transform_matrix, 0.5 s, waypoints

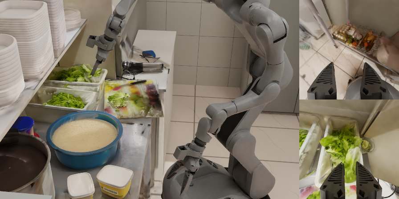R 604 -443 131, 30 -34 -89, -52 -84 14, 47. L 436 241 -191, 48 2 -88, 2 -100 -1, 119. Base. Camera 1091 1435 1101, -34 -78 -52, -92 40 0
right matrix: 0.798 -0.524 0.299 0.604 -0.426 -0.840 -0.336 -0.443 0.427 0.141 -0.893 0.131; gripper: 0.047
left matrix: 0.877 0.023 0.480 0.436 0.014 -1.000 0.024 0.241 0.481 -0.015 -0.877 -0.191; gripper: 0.119
base: 0.000 0.000 0.000

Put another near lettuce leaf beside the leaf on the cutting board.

right matrix: 0.803 -0.506 0.315 0.602 -0.423 -0.856 -0.298 -0.440 0.420 0.106 -0.901 0.185; gripper: 0.046
left matrix: 0.877 0.023 0.480 0.436 0.014 -1.000 0.024 0.241 0.480 -0.015 -0.877 -0.191
